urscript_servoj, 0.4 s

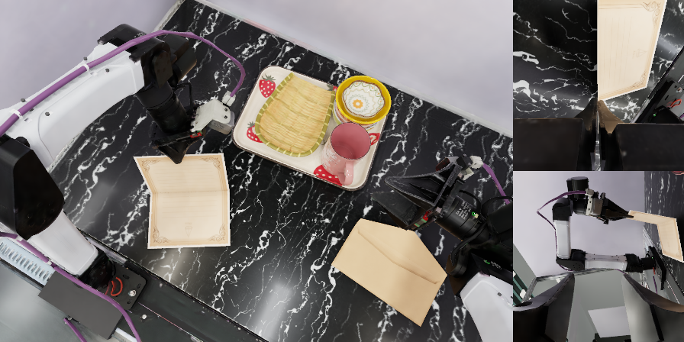R joints 1 109 60 35 -77 89, 385 -125 221, 20 98 -5, -21 0 -98, 50. L joints -1 106 88 -82 26 58, 285 254 130, -16 -43 -89, -81 -46 37, 1. Camera 148 1 766, 28 15 -95, 47 -88 0
servoj([0.0106, 1.9024, 1.0555, 0.6048, -1.3468, 1.5500]) # right
rq_move(107) # right
servoj([-0.0222, 1.8525, 1.5391, -1.4384, 0.4568, 1.0125]) # left
rq_move(253) # left

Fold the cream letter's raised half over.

servoj([0.0075, 1.9004, 1.0778, 0.5985, -1.3439, 1.5442]) # right
rq_move(109) # right
servoj([-0.1410, 1.6733, 1.5775, -1.4381, 0.3951, 0.9242]) # left
rq_move(255) # left
